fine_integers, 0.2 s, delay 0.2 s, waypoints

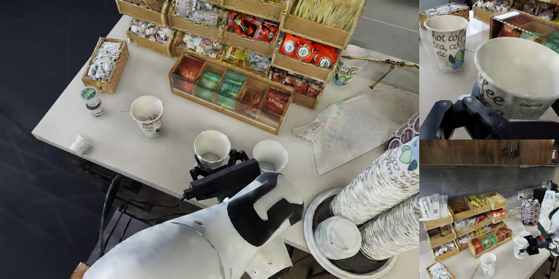R 511 81 109, 62 71 -33, 76 -65 3, 77. Camera 196 -82 848, 41 22 -88, 46 -89 0
51094,8107,10902,-20220,-9619,-14644,7734

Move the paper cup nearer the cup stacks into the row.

53892,10475,10140,-21009,-9156,-14929,7801
